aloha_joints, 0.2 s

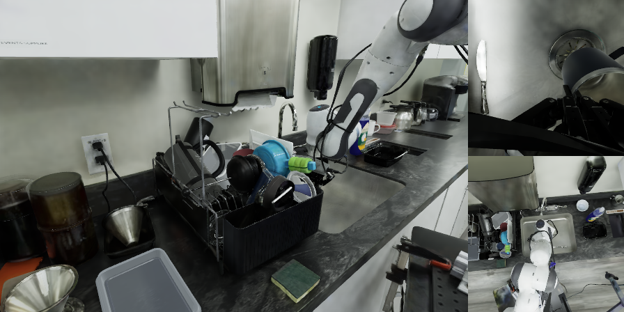R joints -38 47 2 -107 -33 157 91, 511 -383 -37, -2 -20 -98, 99 -16 1, 6. Camera 246 554 446, 55 -76 -35, -81 -59 -1
[-0.672, 0.817, 0.038, -1.862, -0.584, 2.735, 1.580, 0.07]

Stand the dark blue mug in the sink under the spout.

[-0.572, 0.854, 0.033, -1.796, -0.593, 2.685, 1.641, 0.00]
